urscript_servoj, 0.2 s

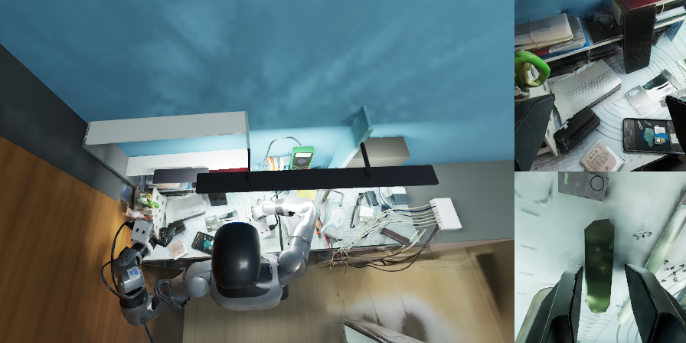R joints -86 -39 98 -6 -36 -24 52, 227 -45 13, 11 4 -99, -34 94 1, 31. L joints 38 65 105 -36 -67 85 -51, 161 274 258, 76 -30 -58, -36 -93 1, 82. Camera -25 -38 1046, 42 -2 -91, -6 -100 -1
servoj([-1.4923, -0.6810, 1.7121, -0.1014, -0.6362, -0.4164, 0.9115]) # right
rq_move(159) # right
servoj([0.6556, 1.1309, 1.8392, -0.6309, -1.1676, 1.4809, -0.8910]) # left
rq_move(0) # left

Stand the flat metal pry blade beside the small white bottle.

servoj([-1.4877, -0.6703, 1.7160, -0.0836, -0.6483, -0.4170, 0.9041]) # right
rq_move(158) # right
